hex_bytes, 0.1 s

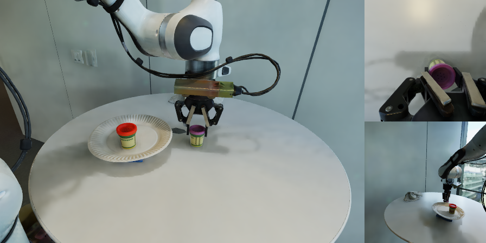R 54 299 540, 0 100 -1, -99 0 15, 51. Camera 346, 1 44 90, 100 -3 0

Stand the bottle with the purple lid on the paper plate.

81986F705800800800E00
